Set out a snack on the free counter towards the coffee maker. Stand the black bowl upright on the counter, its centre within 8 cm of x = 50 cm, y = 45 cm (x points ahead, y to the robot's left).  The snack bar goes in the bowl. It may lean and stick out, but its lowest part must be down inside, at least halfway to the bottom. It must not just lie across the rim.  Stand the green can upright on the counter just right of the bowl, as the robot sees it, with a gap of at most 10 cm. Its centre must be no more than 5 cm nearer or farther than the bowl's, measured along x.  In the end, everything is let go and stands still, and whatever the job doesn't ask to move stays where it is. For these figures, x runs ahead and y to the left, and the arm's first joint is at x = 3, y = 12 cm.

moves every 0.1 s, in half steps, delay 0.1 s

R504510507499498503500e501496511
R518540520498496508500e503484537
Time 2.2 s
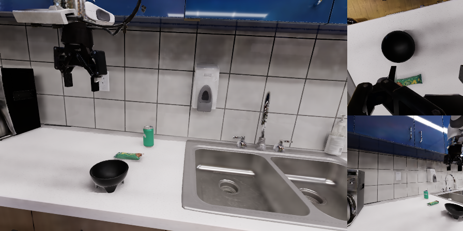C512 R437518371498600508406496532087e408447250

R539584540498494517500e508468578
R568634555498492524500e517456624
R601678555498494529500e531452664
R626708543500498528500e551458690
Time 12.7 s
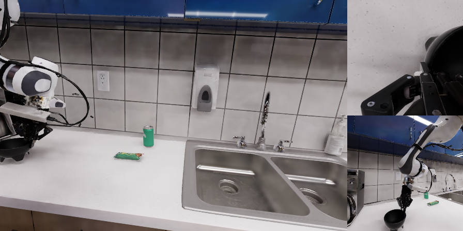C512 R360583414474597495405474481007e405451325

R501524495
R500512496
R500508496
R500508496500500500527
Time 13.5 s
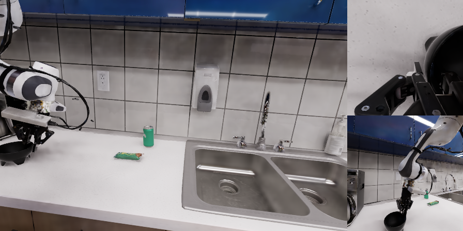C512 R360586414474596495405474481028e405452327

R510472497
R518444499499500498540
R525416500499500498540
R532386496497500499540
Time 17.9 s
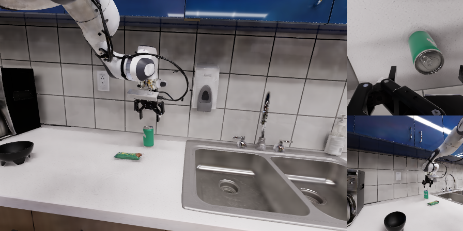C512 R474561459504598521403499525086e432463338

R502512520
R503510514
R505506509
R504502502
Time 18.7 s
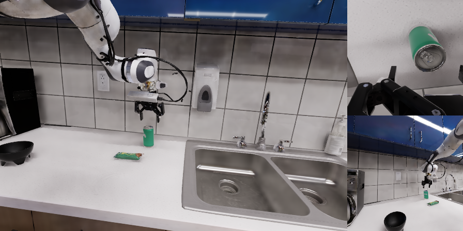C512 R475563462506598521403500524086e431465341

R498498497
R498498497
R498498497
R498498497
R498498497
R494514497
R487532498
R487556501
R487576505
R493586511
R497590515
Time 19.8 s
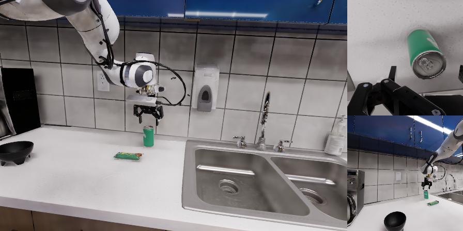C512 R473569462506598521403501524086e431466342

R500574516
R501556518
R500534516
R500520516
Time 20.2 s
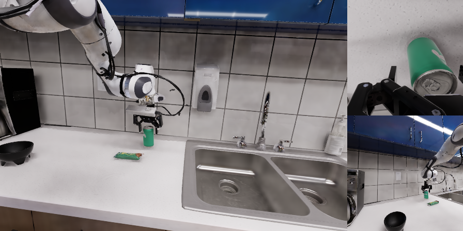C512 R473580462506598520403501524086e432471346

R500510516
R499508514
R499510514502500503460
R498510513502500503460
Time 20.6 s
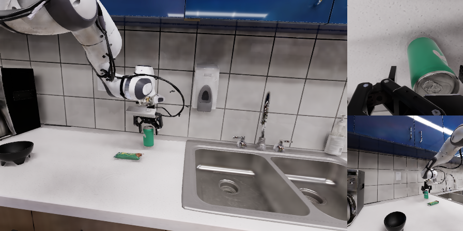C512 R474581463507598520403502524085e432471347

R498512513502500503460
R498512513502500503460
R500510512502500503460
R500508509502500503460
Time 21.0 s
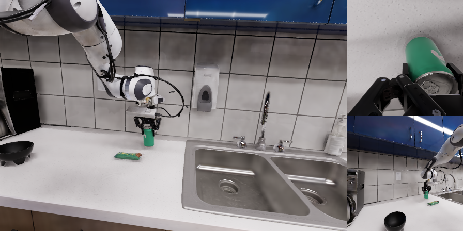C512 R473581464506598521403501524057e432472347

R501500506501500502460
R501490502499500503460
R500466500
R499442498
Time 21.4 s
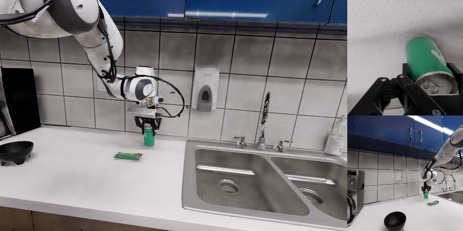C512 R474581465506597522403501524057e433473347

R498422497
R495408491
R494422485
R494442481
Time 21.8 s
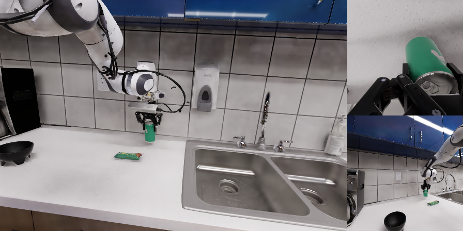C512 R474574467506597523403500524057e433472347

R493464479
R494476478
R495482482
R497486486
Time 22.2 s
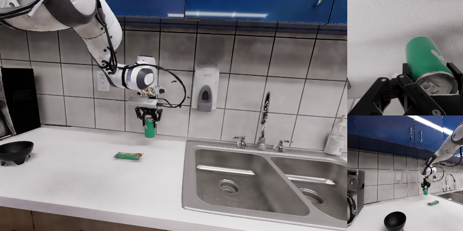C512 R474570466505597522403500524057e432470345

R498492488
R500498491
R499502494
hold
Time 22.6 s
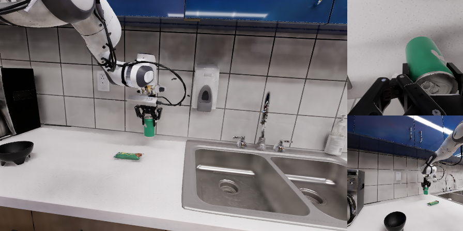C512 R473568465505598521403499524057e432468344

hold
hold
R502498503
R502498503
R502498503
R500500504
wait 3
R489500501e495496499
R458500499502496499490e484486493
R408500488e469470481
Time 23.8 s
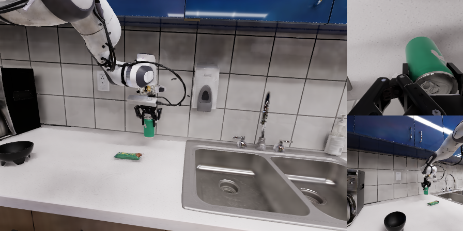C512 R473568464505598521403499524057e431467343

R351500472500492500490e452452465
R298498449500490500490e437434446
R261498420498486501490e428422426
R242498387500484500490e426414406
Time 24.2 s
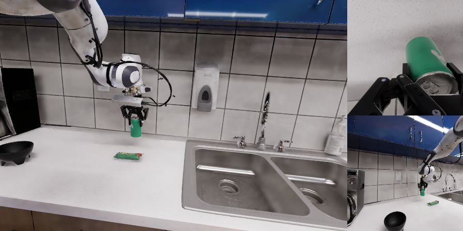C512 R451569463503598521402499519057e425463340

R321496400499488498490e450432420
R326498376499486498490e455432408
R330502355501484497490e460434398
R315508329502482496490e460434385
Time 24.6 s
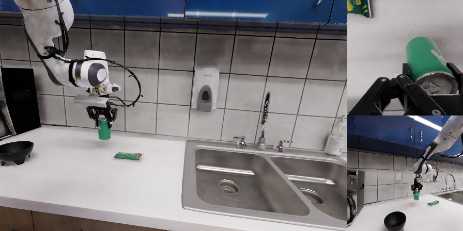C512 R417570449500598521401498511057e415454330

R310510309502480496490e461436375
R332510306502480496490e468444375
R372506320502482496490e479454383
R416502352505486497490e490464402
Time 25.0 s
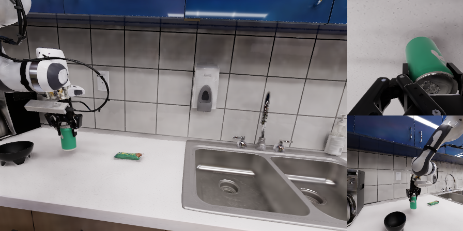C512 R388574424499598520400499500057e409446316

R456498398505492497490e500476427
R485494446505496497490e504486454
R503490480
R504490500
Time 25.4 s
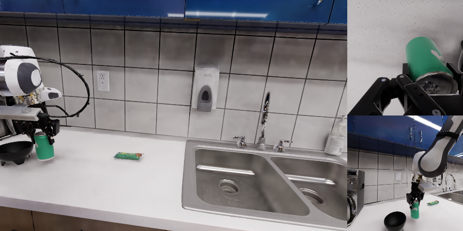C512 R379575408498598520400500494057e408442306

R504490507
R502492508
R502492508
R504494507
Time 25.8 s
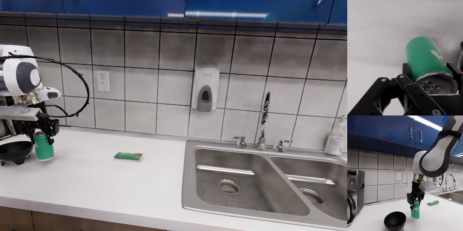C512 R379574407499598521400500494057e408442305

R503494505
R502496503
hold
hold
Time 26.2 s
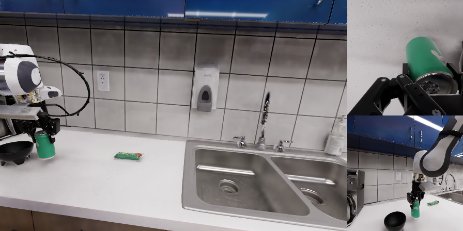C512 R380574408499597522400500494057e408442305

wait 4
R498518501
R498536501
R498544501
R498550501
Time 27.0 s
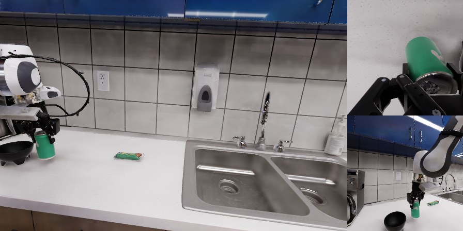C512 R379575408499597523400501494057e408442305

R499544503
R500534504
R501526506
R501518506
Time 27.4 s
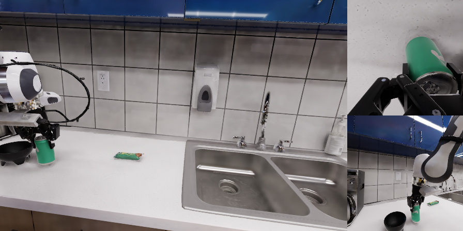C512 R379579407499598522400501494057e408443308

R501514506498500501523
R500512504498500501523
R500510504498500501523
R500510504498500501517
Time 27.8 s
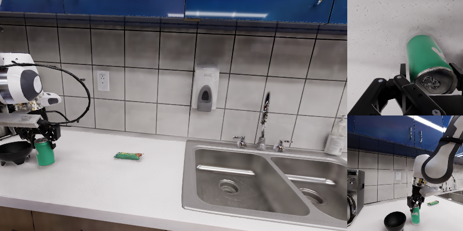C512 R379580408499597522400500494067e408443309

R500494500498500501509
R500478496
R500448488
R500420479
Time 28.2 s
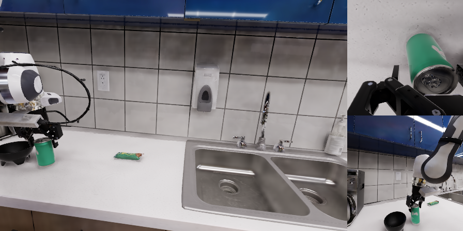C512 R379579408499597523400500495080e408443308

R502388467497498499492
R502366455497496499492
R500394456497496499494
R498430460
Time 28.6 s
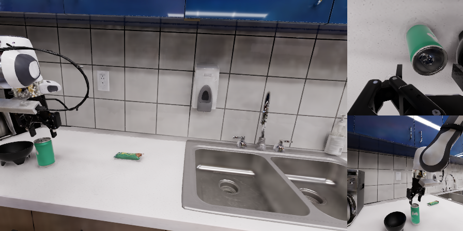C512 R380566408499597524400500497071e409441300

R497470463495496499500
R497496467493496499500
R497504470493496499500
R496504472493496499500
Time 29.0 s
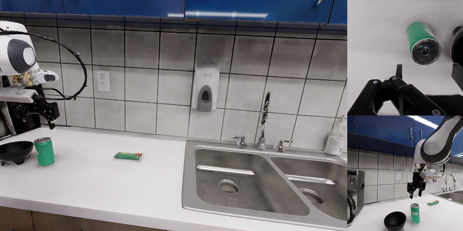C512 R380560406499597524400500497071e410440292

R494498478496496500500
R497494486
R500492491
R501494495
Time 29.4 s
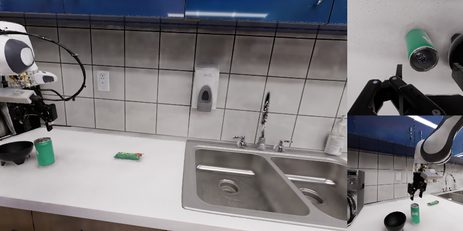C512 R379560404499598522400500495071e410440292

hold
hold
hold
R499502503
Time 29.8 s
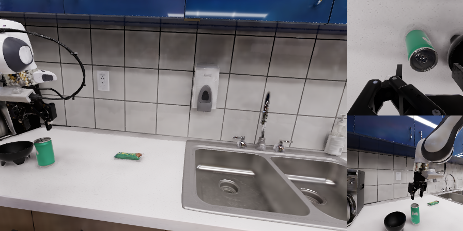C512 R380559403499598522400500495071e411439290

R499502503
R499502503
R499502503
R499502503
R499502503
R499502503
R500502504500498500500e499500505
R505504509499494498500e499500510
R513506515500490496500e498502517
R525508523498484492500e499502526
R538510534497476490500e499504535
R549512546495470487500e499506547
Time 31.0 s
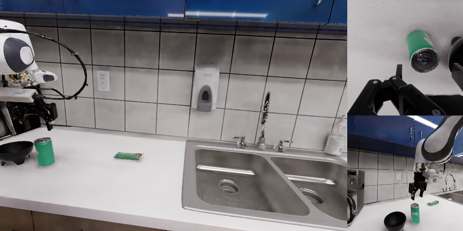C512 R381560403499598522401501489071e411439291

R560516553494464485500e498508557
R569520560492460482500e499510563
R578522564491454480500e500512569
R586526566491450480500e503514574
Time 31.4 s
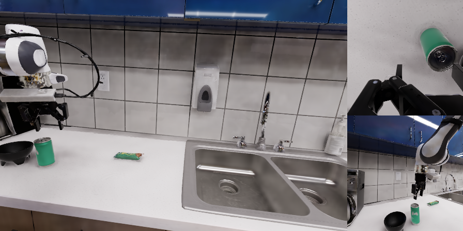C512 R388562408501598519404506471071e411440296

R593528567488448479500e504516576
R601530564487444477500e505520578
R606532564487442477500e509522580
R612534563485442478500e512524581
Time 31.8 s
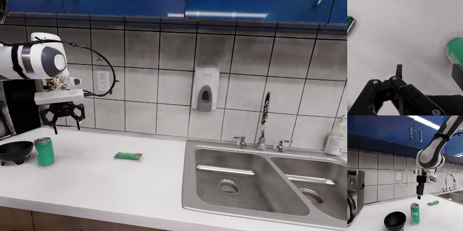C512 R401565415505599515416512447071e412442304

R614536559484440479500e513526580
R615536556482440480500e515530579
R617536551482442480500e519530577
R619536547482442480500e519532574
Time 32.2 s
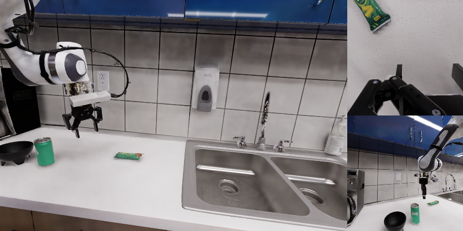C512 R417570421509599510437513424071e414445313

R618536541481444483500e521532569
R615536536481448483500e522534566
R608534533480450486500e521534562
R602532529481454488500e521532557
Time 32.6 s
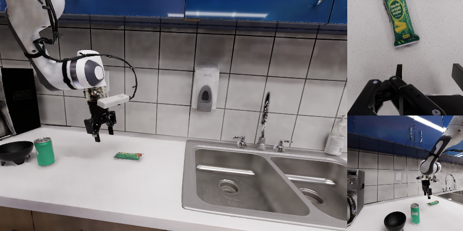C512 R433574425514599504461510408071e416448321

R593528525484458488500e520530551
R585524523485464490500e519528545
R573520518488470491500e515524538
R558516517491476492500e513522532
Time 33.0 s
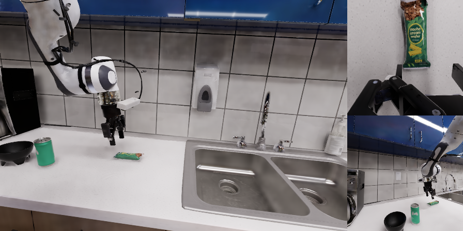C512 R445578426517599500481503402071e419451327

R543510515493484492500e509516525
R529506514494490494500e505512518
R520502511497494495500
R516502512497496495500
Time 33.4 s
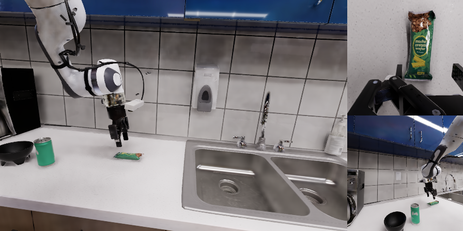C512 R450580427519598498488500401071e420453329

R515502510
R517502509
R514502508
R510502506
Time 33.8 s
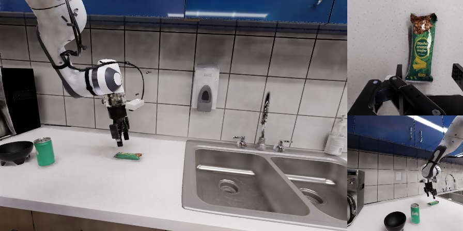C512 R451580428520598498490500400071e420453330

R505502504
hold
hold
hold
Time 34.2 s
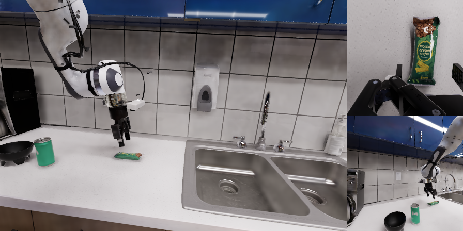C512 R452580429521598497491499400071e420454331

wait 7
R492520498500510500500
R485542497500516500500
R485570497500516500500
R486590499500514500500
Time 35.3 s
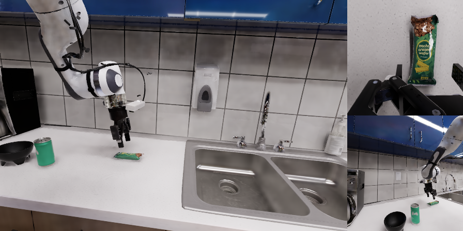C512 R451582428521598496486499401071e420455332

R491582505503508501500
R494568510
R496542514
R497522515
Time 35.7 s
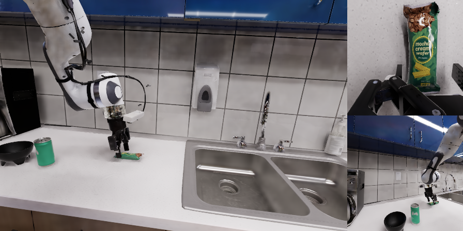C512 R450593426520598493481497402072e421459337

R499510514506500499460
R499506514506500499460
R499506514506498499460
R500508512504498500460
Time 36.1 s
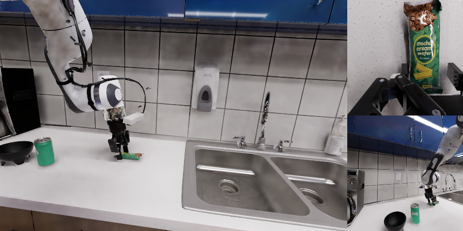C512 R450595427520598494480498402056e421460338

R500508512503498498460
R500508512503498498460
R499510510503498498466
R499510507502500499467
